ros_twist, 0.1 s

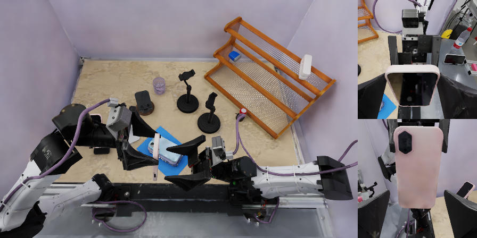R 37 30 347, 12 86 49, 98 -1 -21, 88. L 54 68 417, -3 -100 -9, -98 1 22, 76. Camera -152 11 957, 48 -1 -88, 0 -100 1

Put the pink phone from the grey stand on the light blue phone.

right_twist: {linear: {x: 0.000, y: 0.000, z: 0.000}, angular: {x: 0.00, y: 0.00, z: 0.00}}
right_gripper: {position: 0.089}
left_twist: {linear: {x: 0.000, y: 0.000, z: 0.000}, angular: {x: 0.00, y: 0.00, z: 0.00}}
left_gripper: {position: 0.062}
